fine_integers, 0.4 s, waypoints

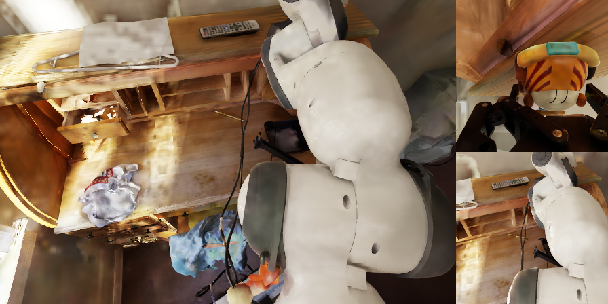R 600 620 640, 73 35 -60, -35 93 11, 87. Camera 3 179 1026, 26 42 -87, 85 -53 0
60002,61969,63991,-3386,22017,3228,8733

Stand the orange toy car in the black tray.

59544,61451,64260,-3426,22025,3164,4346
